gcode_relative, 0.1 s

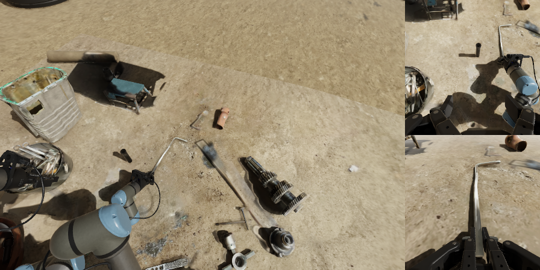R 649 42 19, 79 -2 -62, -3 -100 0, 15. L 373 266 428, 48 0 -88, -1 -100 -1, 87. Camera 328 -442 1171, 52 21 -83, 37 -93 0

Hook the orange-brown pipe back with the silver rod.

T1 G91 G1 X-0.2 Y-0.2 Z4.6 A0.0 B0.0 C0.0 S0.0
T2 G91 G1 X0.0 Y0.0 Z0.0 A0.0 B0.0 C0.0 S87.5
